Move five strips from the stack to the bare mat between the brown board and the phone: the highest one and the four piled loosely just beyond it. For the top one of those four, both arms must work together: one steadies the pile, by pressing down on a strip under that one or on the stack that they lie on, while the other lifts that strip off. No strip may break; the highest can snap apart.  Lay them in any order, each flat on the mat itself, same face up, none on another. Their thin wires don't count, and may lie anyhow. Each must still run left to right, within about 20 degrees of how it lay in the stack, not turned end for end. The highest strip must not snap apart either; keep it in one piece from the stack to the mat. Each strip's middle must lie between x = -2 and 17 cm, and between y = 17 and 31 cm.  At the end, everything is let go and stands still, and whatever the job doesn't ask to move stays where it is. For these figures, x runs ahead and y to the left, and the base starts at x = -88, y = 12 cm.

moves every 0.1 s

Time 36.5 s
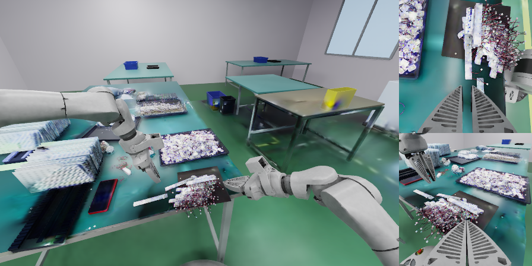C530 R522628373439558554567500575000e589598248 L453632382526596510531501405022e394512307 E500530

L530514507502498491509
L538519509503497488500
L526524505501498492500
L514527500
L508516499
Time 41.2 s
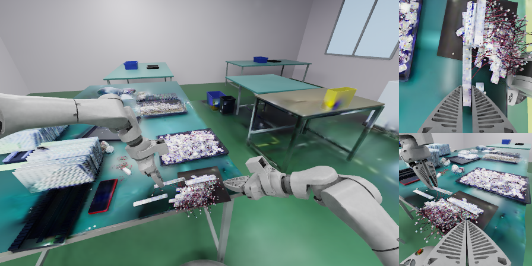C530 R522628373439558554567500575000e589598248 L454638381524597508535500406018e396514309 E500530

L476496491500501500500
L461496486
L454496484501502500500
L461508487
L473518491
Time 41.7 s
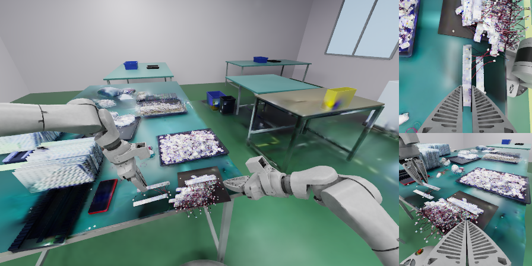C530 R522628373439558554567500575000e589598248 L437639375524597509532501405018e388514300 E500530

L486520493
L494517496
L498513498
L499512498
L500508499499500500514
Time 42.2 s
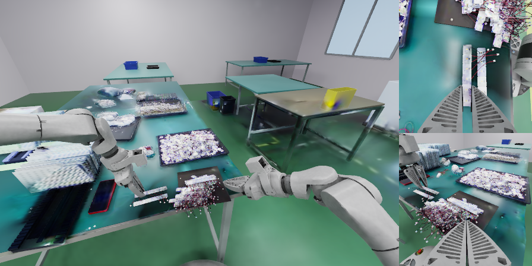C530 R522628373439558554567500575000e589598248 L434645374524597509532501405020e387516299 E500530

L500504498499500500510
L500502498499500500505
L500502497
L500502498
L500502498
L500501498
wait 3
L501489499
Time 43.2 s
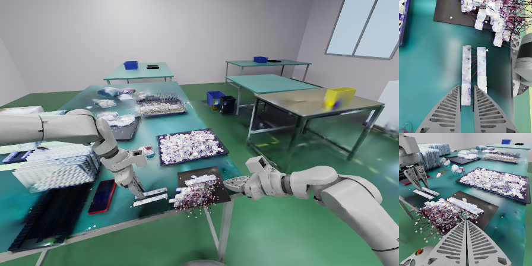C530 R522628373439558554567500575000e589598248 L435646373524597507532499405028e388516300 E500530

L502478500
L519470507
L536468512
L554478515
L563489517501503501500
